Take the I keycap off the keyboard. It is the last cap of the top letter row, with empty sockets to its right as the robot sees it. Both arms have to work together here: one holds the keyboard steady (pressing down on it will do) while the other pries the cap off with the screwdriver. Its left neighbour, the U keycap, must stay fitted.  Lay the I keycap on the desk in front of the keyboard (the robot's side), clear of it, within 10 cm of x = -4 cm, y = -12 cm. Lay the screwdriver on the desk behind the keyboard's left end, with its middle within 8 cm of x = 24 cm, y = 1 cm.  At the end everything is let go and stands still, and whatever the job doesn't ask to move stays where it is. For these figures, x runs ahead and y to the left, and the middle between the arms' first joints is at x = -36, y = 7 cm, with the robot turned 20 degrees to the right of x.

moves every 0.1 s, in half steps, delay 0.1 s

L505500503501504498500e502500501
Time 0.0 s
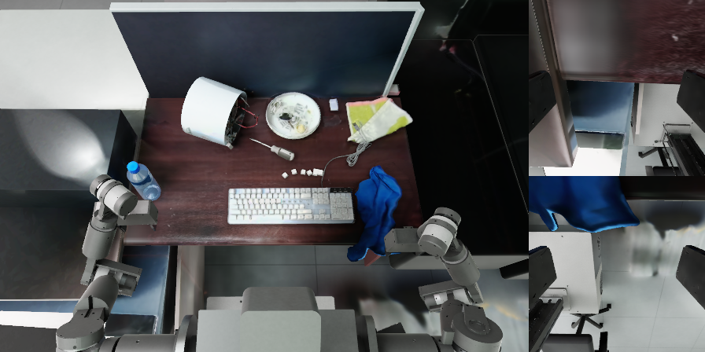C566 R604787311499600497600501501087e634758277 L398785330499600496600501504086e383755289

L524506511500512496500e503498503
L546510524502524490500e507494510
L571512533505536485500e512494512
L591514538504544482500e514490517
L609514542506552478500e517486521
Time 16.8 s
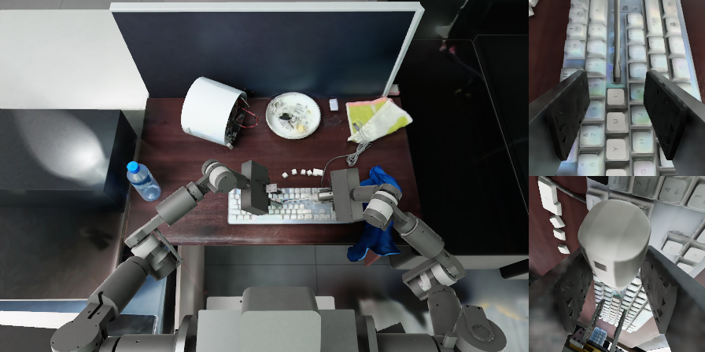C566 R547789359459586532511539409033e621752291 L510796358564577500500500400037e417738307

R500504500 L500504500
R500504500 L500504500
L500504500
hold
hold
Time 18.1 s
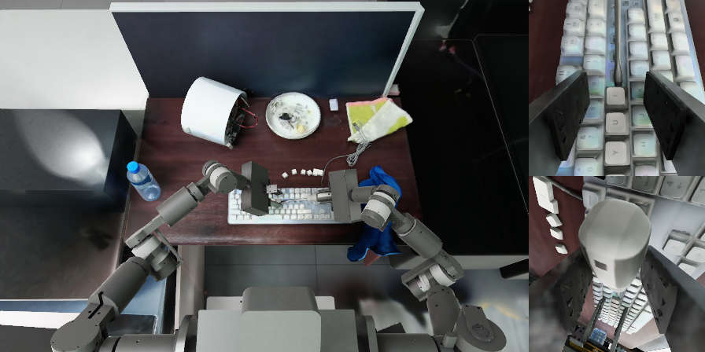C566 R546790359459586532511539409033e620752291 L511797358564577500500500400037e417738307

R496502500
R496502500
R496500500499500502490
R496500500
R496502500
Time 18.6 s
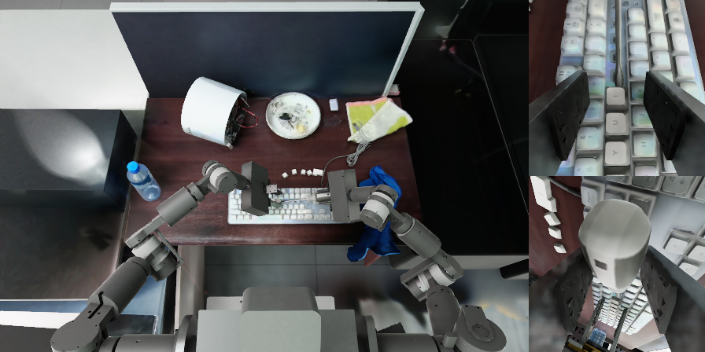C566 R545791359459586532512539409033e620752291 L511797358564577500500500400037e417738307

hold
hold
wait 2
R498498499500502504490 L500502500
R498496499
R500496500
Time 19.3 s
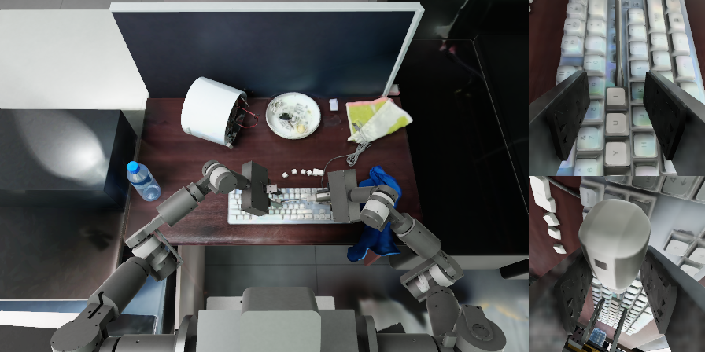C566 R545791359459585532511539409033e620753290 L511797358564577500500500400037e417738307

R500494500500500504490
R500494500
R500496500
hold
hold
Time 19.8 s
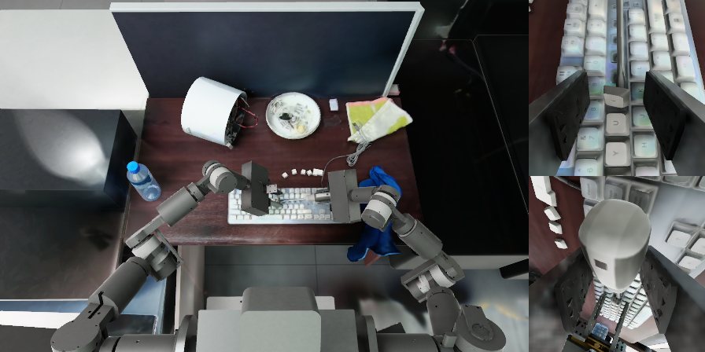C566 R544790358456584532510540409033e620753290 L511797358564577500500500400037e417738307

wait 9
L500498500
L500496500
L501498498500500500475
L501500498500500500475
L500500500500500500491
L500498500500500500495
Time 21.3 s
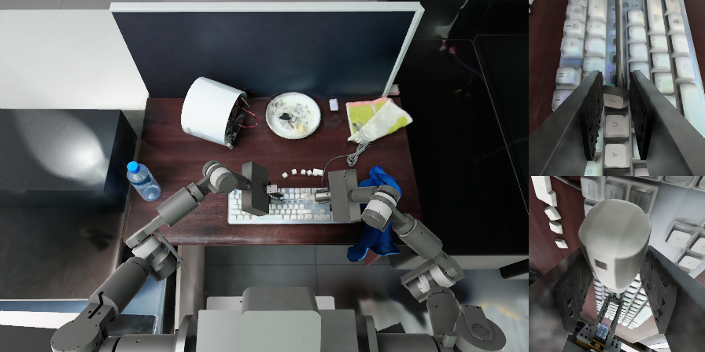C566 R544790359456584532510540409033e620753290 L511797358564577500500500400017e417738307

L500498500500500500495
L500500500500500500495
R509498500 L500498500500500500506
R515496500
R515496500 L500498500
R511488505 L500488500
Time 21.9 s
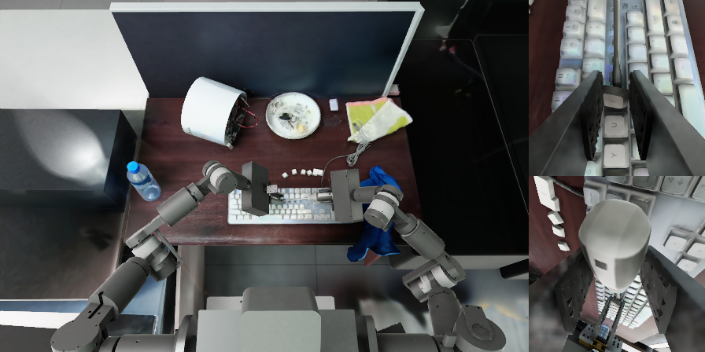C566 R546789359456584532509539409033e621753290 L511797358564577500500500400017e417738307

R509480509 L500476500
R508476510 L500472500
R510476511 L499474502
R509474513 L500474500
R505482509 L500482500
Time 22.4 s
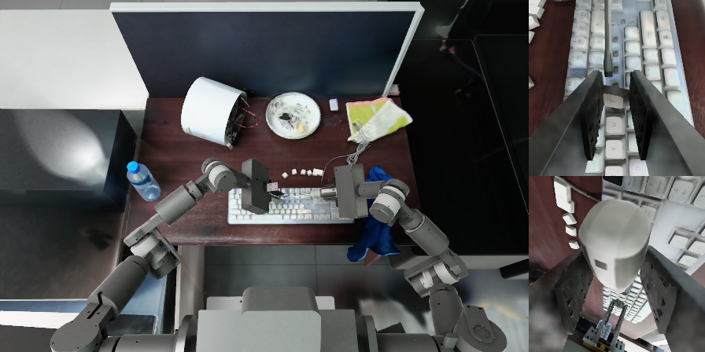C566 R548784361456584532510539409033e622750291 L511791358564577500500500400017e416737308

R501494503 L500494500
hold
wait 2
L498500495e495506497
L498506481503500503500e492516494
L498512462507502510500e487526490
